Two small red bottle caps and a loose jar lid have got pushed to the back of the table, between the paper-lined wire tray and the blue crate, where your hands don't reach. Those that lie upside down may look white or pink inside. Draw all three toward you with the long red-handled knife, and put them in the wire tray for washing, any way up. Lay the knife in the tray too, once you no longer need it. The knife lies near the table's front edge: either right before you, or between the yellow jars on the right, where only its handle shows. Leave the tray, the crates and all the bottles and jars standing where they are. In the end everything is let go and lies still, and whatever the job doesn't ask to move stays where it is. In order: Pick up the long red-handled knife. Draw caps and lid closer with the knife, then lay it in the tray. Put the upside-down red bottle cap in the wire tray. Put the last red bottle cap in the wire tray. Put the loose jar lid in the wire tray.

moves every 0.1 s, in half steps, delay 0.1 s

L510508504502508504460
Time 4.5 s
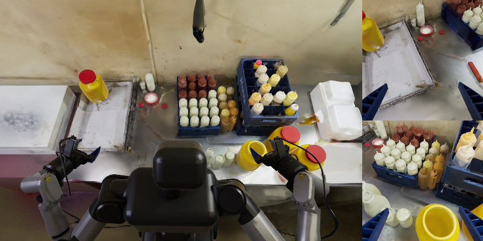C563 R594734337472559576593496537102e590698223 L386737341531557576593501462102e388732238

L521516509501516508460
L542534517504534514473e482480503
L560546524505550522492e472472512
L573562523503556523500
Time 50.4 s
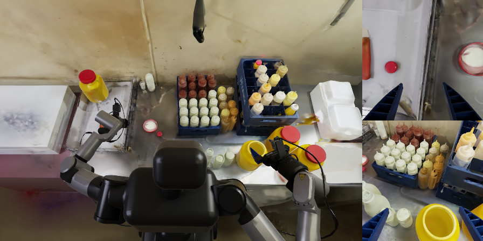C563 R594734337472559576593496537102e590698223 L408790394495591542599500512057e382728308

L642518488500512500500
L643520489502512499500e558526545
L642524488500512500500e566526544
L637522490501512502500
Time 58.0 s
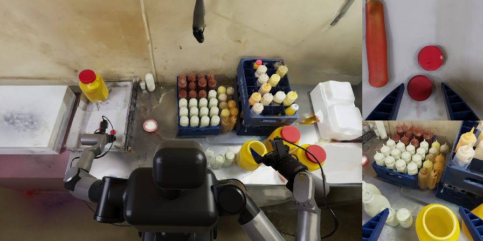C563 R594734337472559576593496537102e590698223 L376827386497590542600499507053e382737297

L500400500
L509384507
L518386507
L546404517504504500477
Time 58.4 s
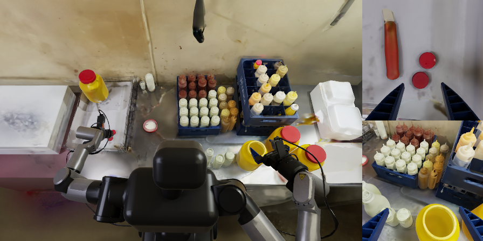C563 R594734337472559576593496537102e590698223 L377807387497591542600500508053e376729294

L569420530507504501477e503496512
L596444538509506501486e520518526
L613456548513506499500
L622484546511508500500
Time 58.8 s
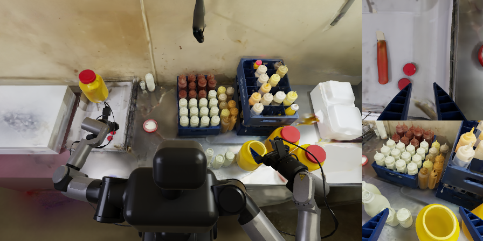C563 R594734337472559576593496537102e590698223 L393792393497588547600500506030e377728298

L623500546512508502500
L622522542511508500500
L619536541511508500500
L594560532506506500500
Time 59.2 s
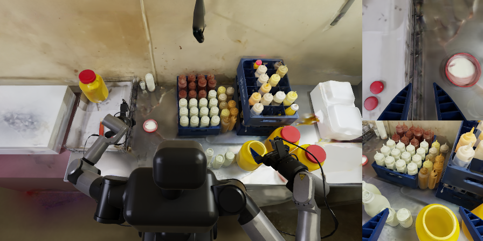C563 R594734337472559576593496537102e590698223 L417793402499584555600500501030e387736306

L575576523504504500500
L538588512
L524594505
L505570502
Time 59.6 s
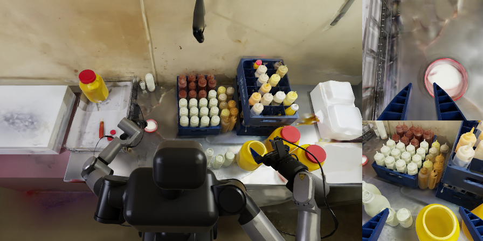C563 R594734337472559576593496537102e590698223 L430809407501582558600500499030e398744310

L506546498
L500520500
L499508498
hold
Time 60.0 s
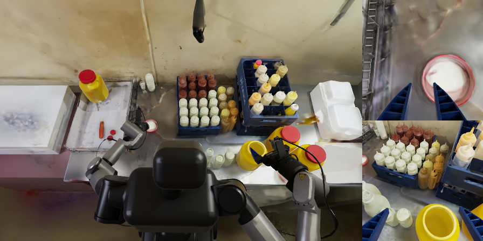C563 R594734337472559576593496537102e590698223 L431817407501582557600500500030e402747310

hold
L498514505
L498528510
L501548513
L503562516
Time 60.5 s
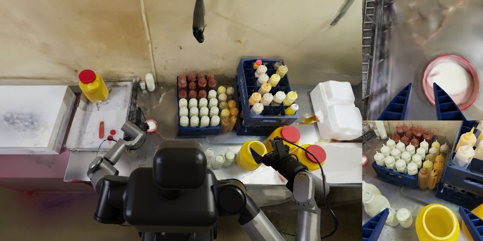C563 R594734337472559576593496537102e590698223 L431821409500582557600500499030e404747311

L502554510
L500538504
L499518503500500500470
L500506500500500500470
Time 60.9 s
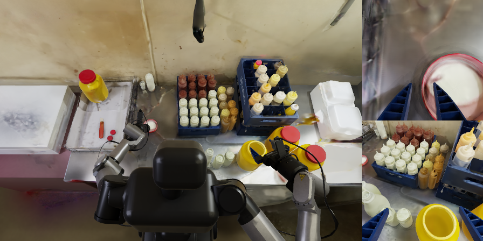C563 R594734337472559576593496537102e590698223 L431830410500582557600500499023e409749313

L503498501500502500483
hold
hold
hold
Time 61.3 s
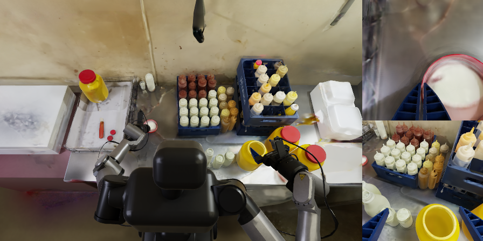C563 R594734337472559576593496537102e590698223 L431831410501582557600500499003e410749313

L497484499
L496468495
L492444491
L489426485
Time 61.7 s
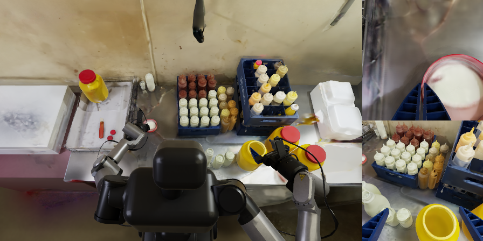C563 R594734337472559576593496537102e590698223 L430826410501582557600500498003e407748312

L492436491
L495456493
L498482494
L497494499
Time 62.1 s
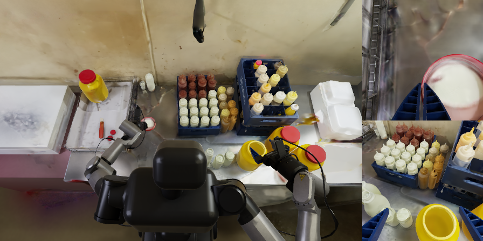C563 R594734337472559576593496537102e590698223 L429815408501582557600500498003e401746310

hold
hold
L497484499502496499497
L496468500502492499497
L490430507503488501497
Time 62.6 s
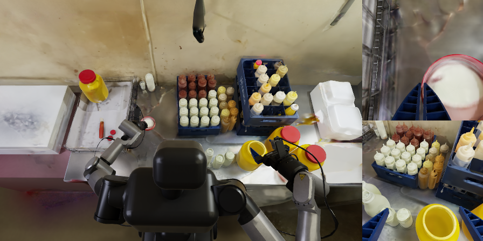C563 R594734337472559576593496537102e590698223 L429813408500582557600500500003e400745310

L485400511503484501497
L458400520506482500497
L433424515506480500497
L394462510503478501497
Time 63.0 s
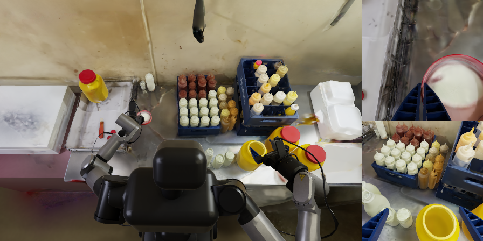C563 R594734337472559576593496537102e590698223 L422796409493581558599500512003e396741312

L376488509503480501497
L357502506503478503497
L359502505503478501497
L359504505503480501497
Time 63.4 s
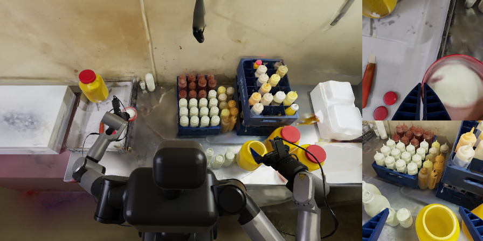C563 R594734337472559576593496537102e590698223 L397792412483579559596500527003e390737309

L362504506503480501497e489492494
L393528504503482501497e504506500
L425550503502486499497
L469584498499494498497
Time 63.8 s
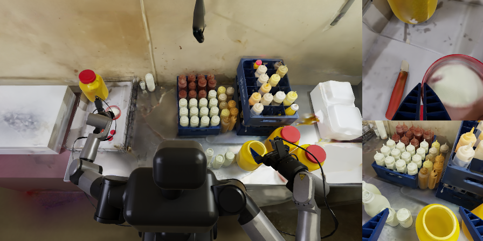C563 R594734337472559576593496537102e590698223 L373796413475577558592500539003e388736308

L494600500
L514610498
L514604496
L510580498
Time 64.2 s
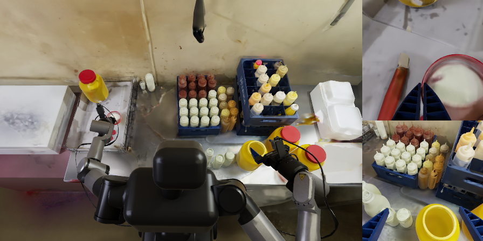C563 R594734337472559576593496537102e590698223 L371815413475578558591499541003e394740311

L504558498
L502532504
L505522502
L505510502500500500521
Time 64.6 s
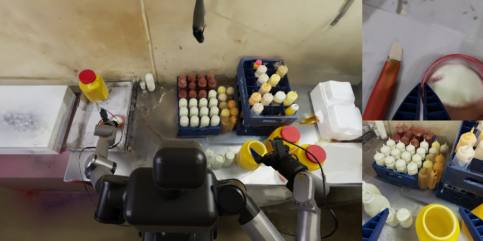C563 R594734337472559576593496537102e590698223 L371826413475578558591500541003e401742315

L504504500500500500521
L502500499500500500516
hold
hold
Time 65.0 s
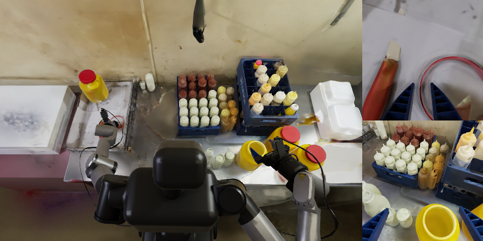C563 R594734337472559576593496537102e590698223 L372827413475578558591499541023e401742315

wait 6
L500486500
L499470498
L498434496
L497410493
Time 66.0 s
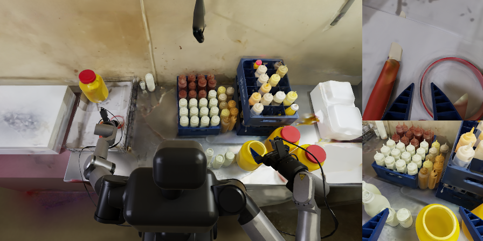C563 R594734337472559576593496537102e590698223 L372822412475578557591499541023e398742313

L499392487501500502540
L503390477500500500540
L510392461502502499540
L509396449503500501540e458486446
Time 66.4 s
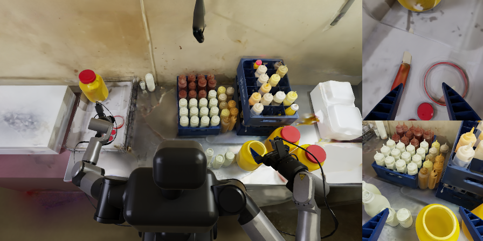C563 R594734337472559576593496537102e590698223 L373801408474578557591500542062e388738304

L511410443501500502534e464486450
L512416447500500500518
L510442461500502500505
L505462476
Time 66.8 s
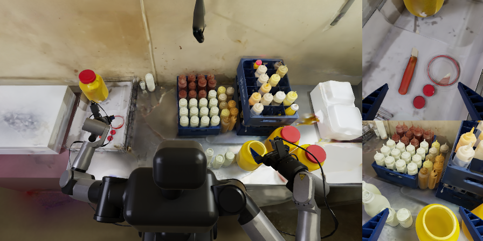C563 R594734337472559576593496537102e590698223 L375783398474578557591500542101e380735295

L503486486
L501496497
hold
hold
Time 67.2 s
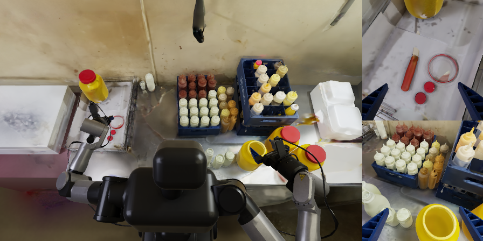C563 R594734337472559576593496537102e590698223 L375779396474578558591500541101e378733293

hold
hold
hold
hold
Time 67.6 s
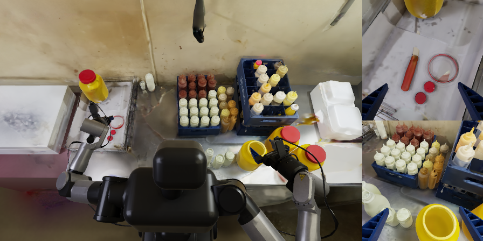C563 R594734337472559576593496537102e590698223 L375779395474578557591500541101e378733293

hold
hold
hold
hold
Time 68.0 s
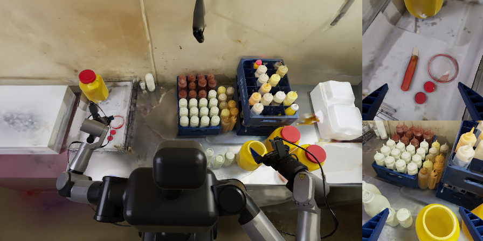C563 R594734337472559576593496537102e590698223 L375779396474578557591500541101e378733293

hold
hold
hold
hold
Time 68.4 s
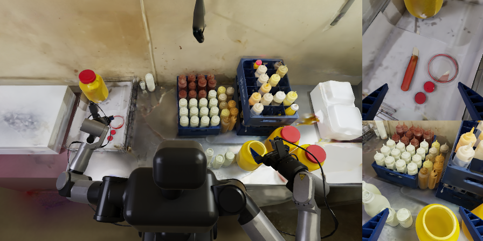C563 R594734337472559576593496537102e590698223 L375779396474578557591500541101e378733293

done
